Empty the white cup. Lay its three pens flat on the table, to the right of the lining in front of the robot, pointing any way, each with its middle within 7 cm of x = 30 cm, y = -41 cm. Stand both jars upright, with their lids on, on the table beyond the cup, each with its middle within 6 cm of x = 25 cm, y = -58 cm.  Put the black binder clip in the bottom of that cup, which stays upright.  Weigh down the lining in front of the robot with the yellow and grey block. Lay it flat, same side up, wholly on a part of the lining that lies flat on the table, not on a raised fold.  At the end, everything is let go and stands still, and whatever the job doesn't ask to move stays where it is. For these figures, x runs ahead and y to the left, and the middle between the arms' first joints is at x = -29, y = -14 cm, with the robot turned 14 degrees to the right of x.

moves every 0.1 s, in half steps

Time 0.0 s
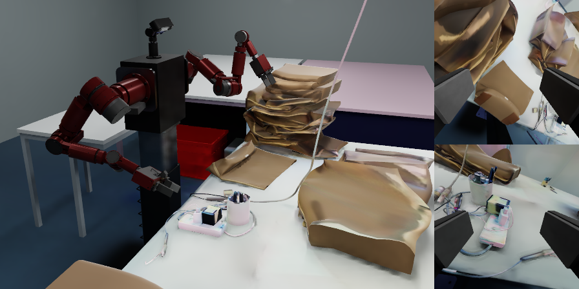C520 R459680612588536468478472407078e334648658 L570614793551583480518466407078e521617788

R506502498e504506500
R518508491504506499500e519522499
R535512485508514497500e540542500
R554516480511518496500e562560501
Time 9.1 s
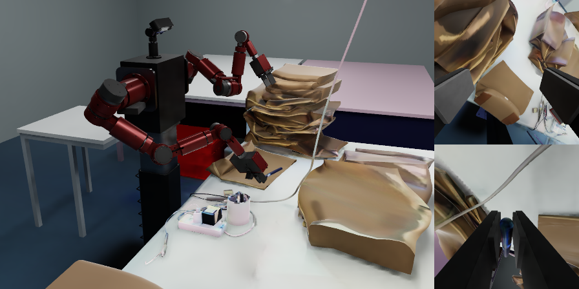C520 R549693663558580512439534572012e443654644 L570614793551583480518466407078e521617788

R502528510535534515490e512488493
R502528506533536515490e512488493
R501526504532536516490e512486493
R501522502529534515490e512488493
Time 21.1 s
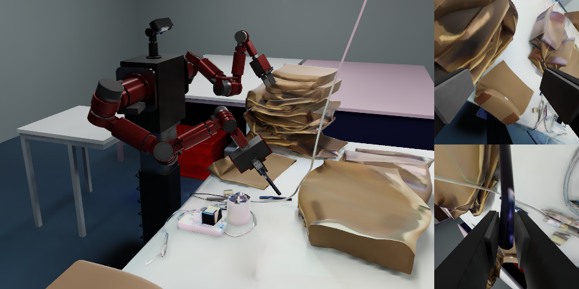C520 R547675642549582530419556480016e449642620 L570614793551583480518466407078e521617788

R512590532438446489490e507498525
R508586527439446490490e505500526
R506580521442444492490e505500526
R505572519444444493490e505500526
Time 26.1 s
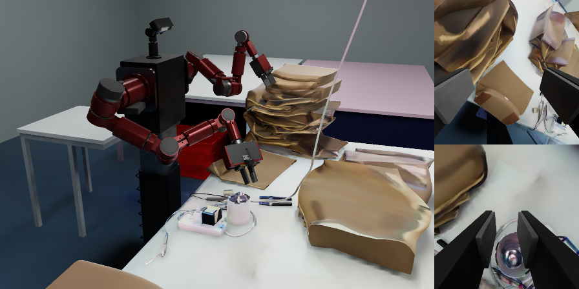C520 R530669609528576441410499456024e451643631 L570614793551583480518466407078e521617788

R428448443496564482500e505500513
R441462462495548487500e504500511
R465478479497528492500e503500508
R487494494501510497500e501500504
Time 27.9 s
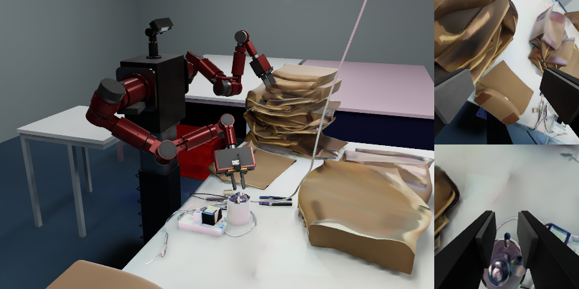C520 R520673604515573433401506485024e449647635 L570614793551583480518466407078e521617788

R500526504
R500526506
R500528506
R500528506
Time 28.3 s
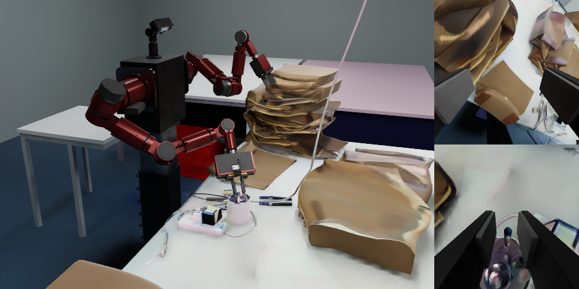C520 R520679605515573433401506485024e447649636 L570614793551583480518466407078e521617788

R500526504
R500524504
R500520504
R500514504
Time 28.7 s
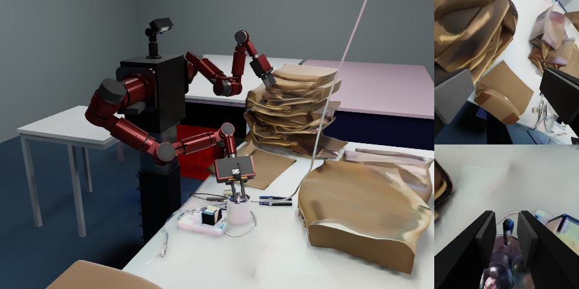C520 R520683606515573433401506485024e447650637 L570614793551583480518466407078e521617788

R499508503502502499477
R498502501502502499477
R500500500500500500493
R500500500500500500493e497504510
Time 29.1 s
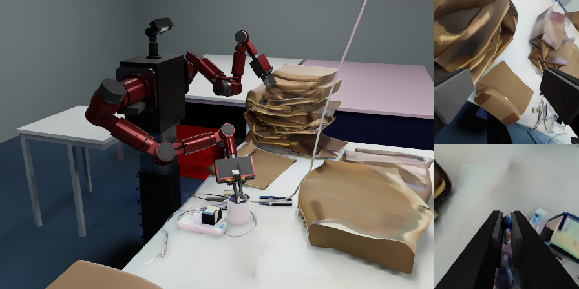C520 R520684606515573433401506485008e447650638 L570614793551583480518466407078e521617788

R500500500500500500493
R497482499
R499460492
R500446489
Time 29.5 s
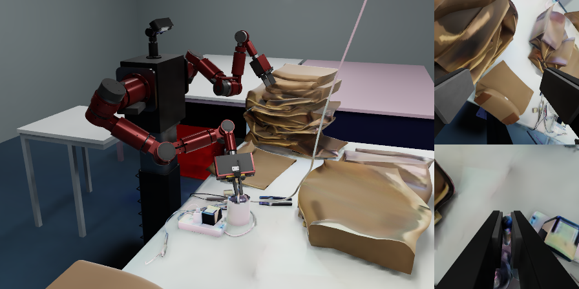C520 R520679606514573433401506485008e448649637 L570614793551583480518466407078e521617788

R500440487
R501430485
R501422485
R500412483
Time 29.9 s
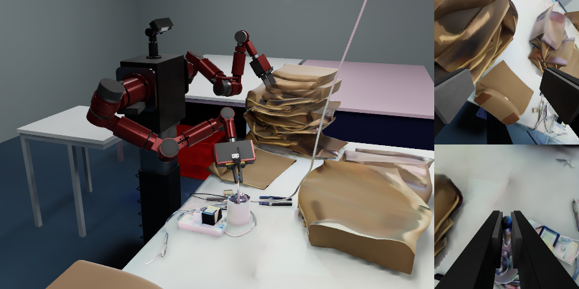C520 R519664603514573433401506485008e452644635 L570614793551583480518466407078e521617788

R500408483
R510424498502504495493
R519440512504506492493
R515468512
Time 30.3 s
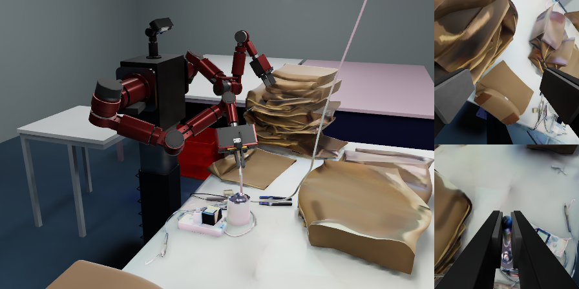C520 R521650603515574434401508487008e457636634 L570614793551583480518466407078e521617788

R505490502
hold
hold
R500502500e501500504
R505506502503502497493e500502504
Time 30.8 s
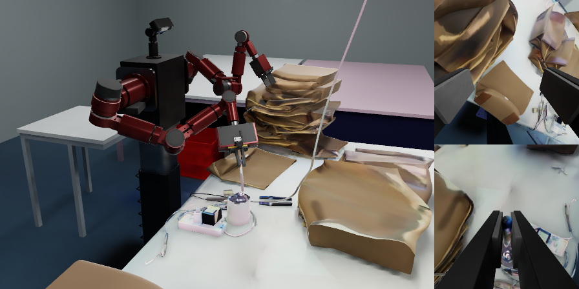C520 R521649603515574434401509488008e457635635 L570614793551583480518466407078e521617788

R511512507504504494493e499502503
R515518512507506489493e499504503
R518522515508506486493e497508503
R521530518512508485493e495508504
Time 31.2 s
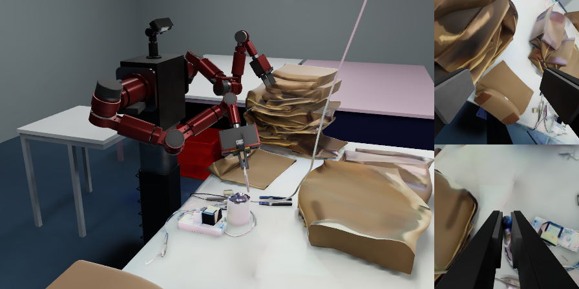C520 R525654606519576438402519493008e457636635 L570614793551583480518466407078e521617788

R525536521515510482493e495510504
R528540524516512479493e495512504
R530544529518514479493e493512505
R530546534521516477493e493512505
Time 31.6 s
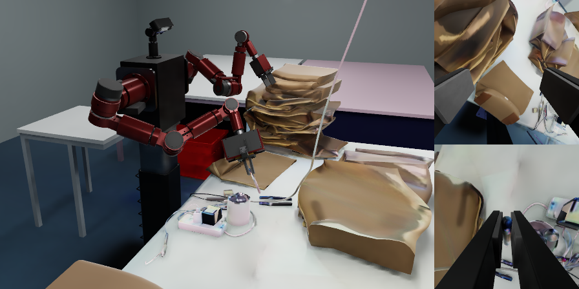C520 R532662612526580446407535507008e456638636 L570614793551583480518466407078e521617788

R529548538525518476493e493514505
R530552542527520475493e491514505
R529554545530522476493e492514507
R527554550532524477493e492512507
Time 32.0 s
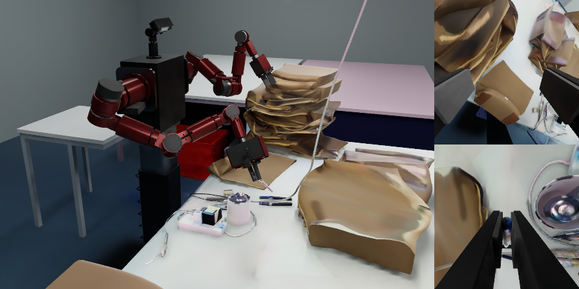C520 R539673621534585459418548530008e454641637 L570614793551583480518466407078e521617788

R526554554535526479493e492512507
R524554555535528481493e492512507
R521554556538530482493e490514508
R520552559539532484493e489516506
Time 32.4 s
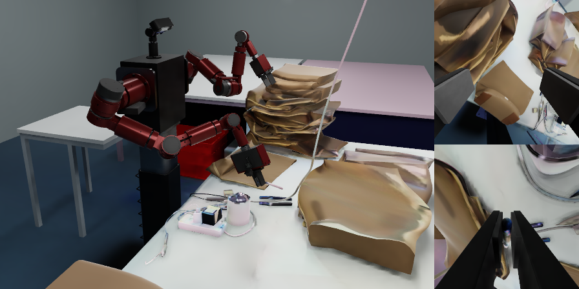C520 R544685634541588476436546561008e452643638 L570614793551583480518466407078e521617788

R516550560541534485493e489514506
R515546558541534485493e488516507
R513544557541534489493e488516507
R511542558541532491493e490512508
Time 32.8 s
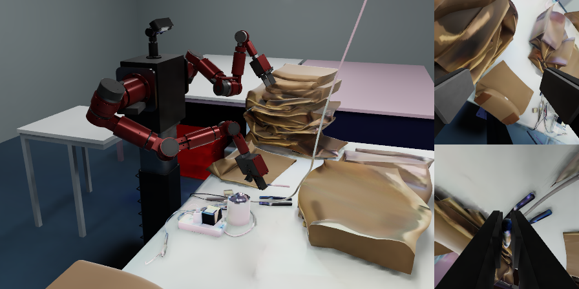C520 R547694647546589493460527587008e450646639 L570614793551583480518466407078e521617788

R508536557540532492493e489514506
R505534554539534496493e489512506
R505530549539532496493e491510505
R506526547537530497493e491512505
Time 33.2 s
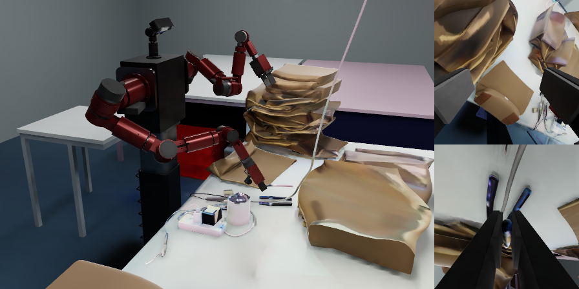C520 R549700657549587507481503598008e448648640 L570614793551583480518466407078e521617788

R504524541534528500493e492510507
R503520537532526501493e494508507
R502518533528524500493e493508505
R501514527524522502493e493508505
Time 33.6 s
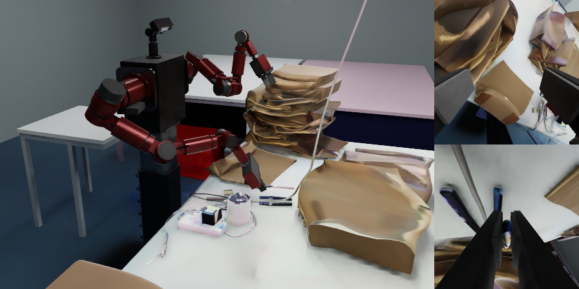C520 R550704666552584518501479598008e447650641 L570614793551583480518466407078e521617788

R502512523520518501493e495506504
R501508519517514500493e494504502
R500508511511508502493e496504501
R500504506506504500493e499502503
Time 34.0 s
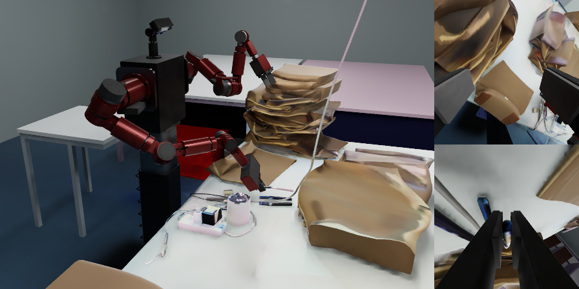C520 R550706670553582523512466593008e446651642 L570614793551583480518466407078e521617788

Re498502501
hold
hold
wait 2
R500510500
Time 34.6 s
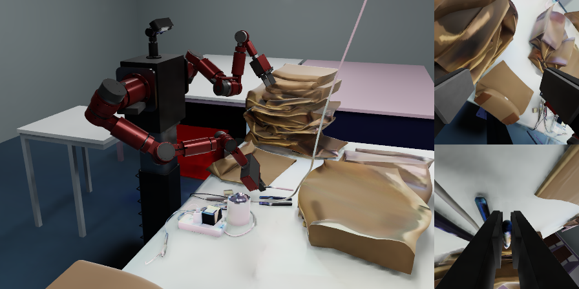C520 R550706670554581523512465593008e446651642 L570614793551583480518466407078e521617788

R500520500499502503493
R499522498
R502518499
R500516500
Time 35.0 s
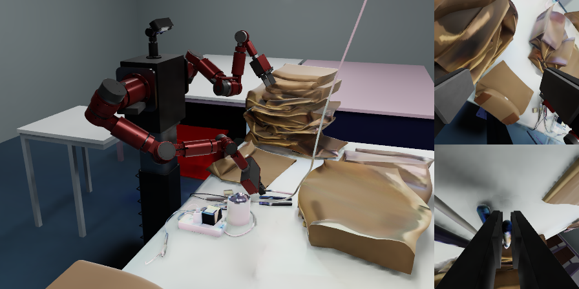C520 R550710670553582522514466593008e446651643 L570614793551583480518466407078e521617788

R498510501
R500506500500498500514
R500502500500498500509
hold
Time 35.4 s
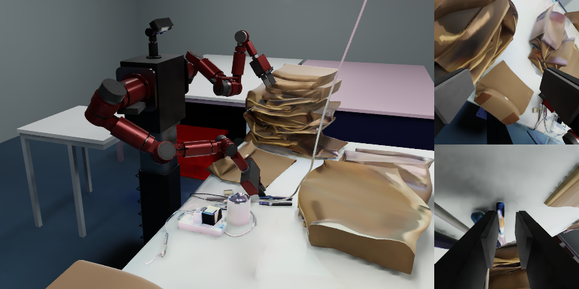C520 R550712670553582523513466593018e446651643 L570614793551583480518466407078e521617788

hold
hold
hold
hold
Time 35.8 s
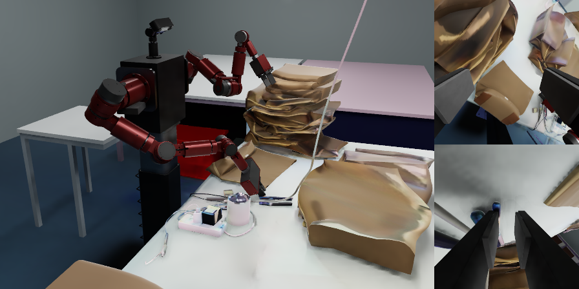C520 R550712670553582523513466593018e446651643 L570614793551583480518466407078e521617788

R500476500
R500452500
R495434487497494497531
R488426473494488496531
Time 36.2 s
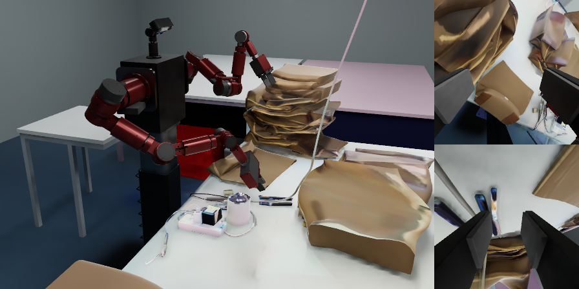C520 R549701669552582523509468594041e446651639 L570614793551583480518466407078e521617788

R481418460493482494516
R478410453493478492500
R482422456493482494500
R484434463493486494500
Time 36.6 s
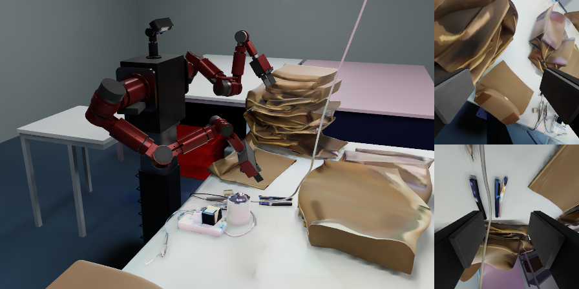C520 R544685660552581526494472596049e445650630 L570614793551583480518466407078e521617788

R493464481497492497500
R500490494
hold
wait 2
R500498494497498499500e497500492
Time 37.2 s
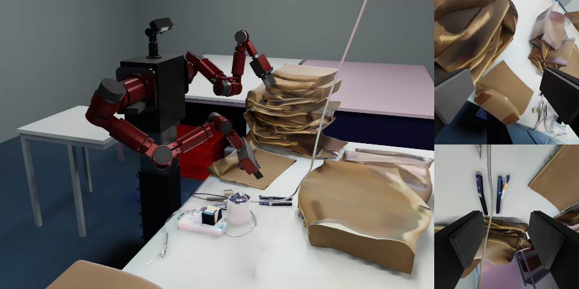C520 R543682658552581527492473596049e445649626 L570614793551583480518466407078e521617788

R497496475493488494500e495494470
R494492453488478492500e489488442
R485492431484472491500e483478419
R477492419481466490500e473470403
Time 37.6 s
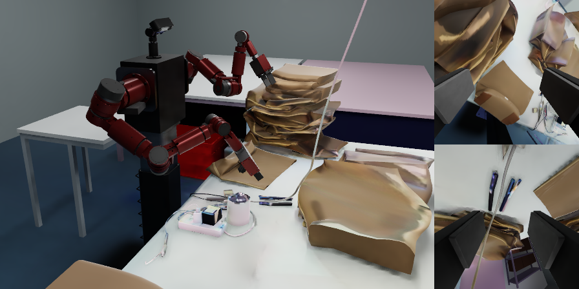C520 R542680651552580529475481595049e443647617 L570614793551583480518466407078e521617788

R464496409481462490500e462464397
R455500406481462490500e451460396
R445504409485468493500e445458403
R442506417488472496500e442458417
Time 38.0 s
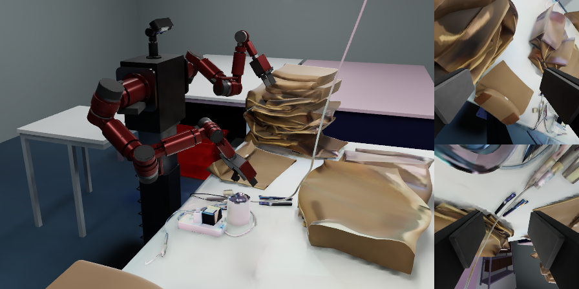C520 R531680632548581535445496584049e433638595 L570614793551583480518466407078e521617788

R444506429492478496500e446462435
R454504444495486498500e454470451
R472502465496492500500e473482472
R490500484e490494491
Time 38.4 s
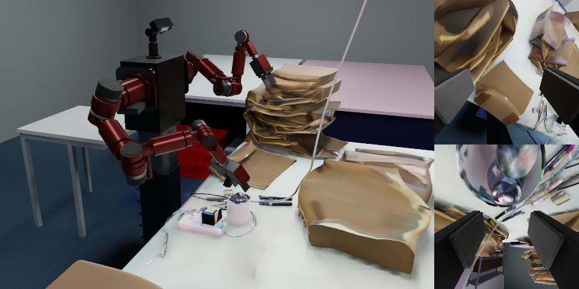C520 R523681623545581537437500578049e425632586 L570614793551583480518466407078e521617788

hold
hold
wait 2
R500512500
R500524500
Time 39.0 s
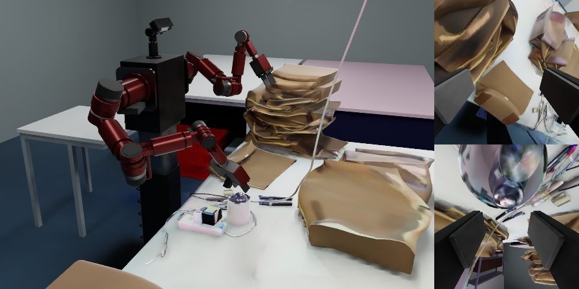C520 R523682623546581537437500578049e425633586 L570614793551583480518466407078e521617788

R498528501
R498528501e495530515
R500528500e495532517
R500528506
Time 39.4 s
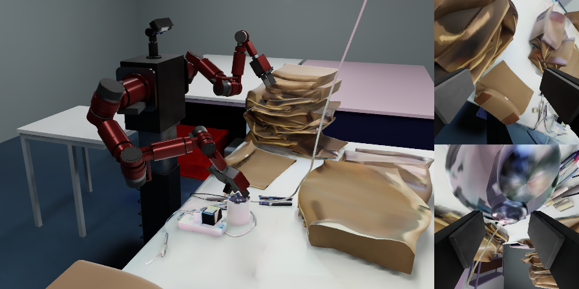C520 R523688623546581537437500578049e424637588 L570614793551583480518466407078e521617788

R499520503
R498514501
R500508500502500499460
R500504500502500499460e498510505
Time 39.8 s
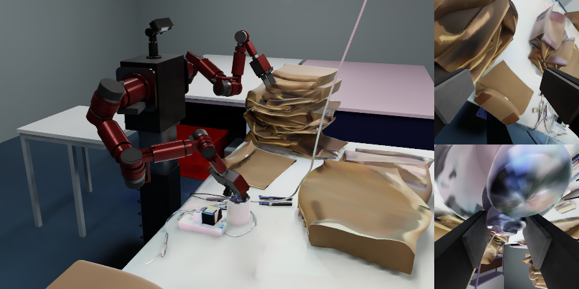C520 R523690623546581537437500578037e424639589 L570614793551583480518466407078e521617788

R498500501500500500465
R499500503500500500465
R501500502500500500465
R503484501
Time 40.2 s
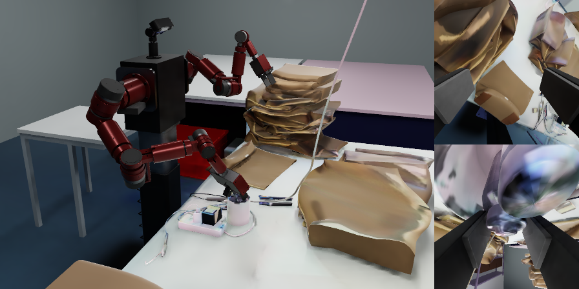C520 R523690623546581537437500578037e424639589 L570614793551583480518466407078e521617788

R503466501
R504456500
R504454500
R503440501e511494502
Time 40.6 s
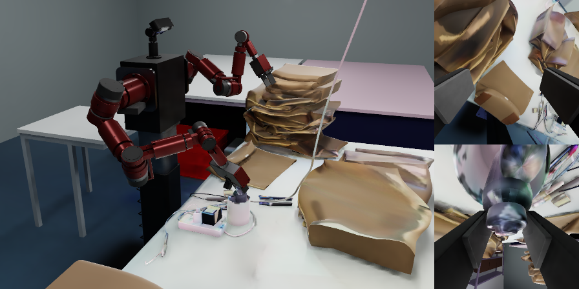C520 R523681623545581537437500578037e426636588 L570614793551583480518466407078e521617788

R502426499e516492503
R503412503
R504400500
R523402500499508498490
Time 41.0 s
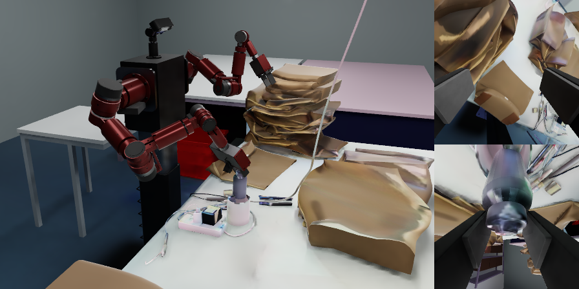C520 R524663623546581537438499579037e431631588 L570614793551583480518466407078e521617788

R542408499499514498490e553472523
R545426501499514498490e555482533
R543440508501512497490
R525468504502506499490
